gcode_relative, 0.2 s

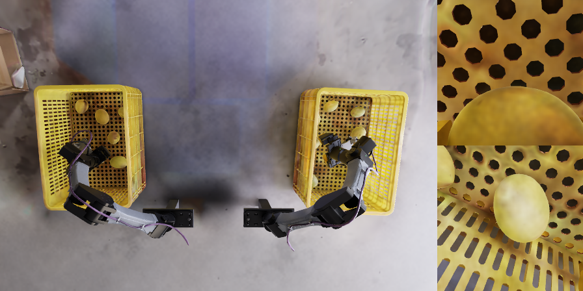R 289 -447 137, 13 31 -94, -91 -34 -24, 79. L 231 543 59, -6 6 -100, 61 -78 -9, 66. Camera 489 -1 1500, -14 0 -99, 0 -100 0

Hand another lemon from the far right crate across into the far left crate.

T1 G91 G1 X-0.8 Y0.9 Z-1.2 A0.3 B0.0 C0.2 S79.4
T2 G91 G1 X-0.3 Y-0.4 Z-1.5 A-0.3 B0.1 C0.1 S60.0
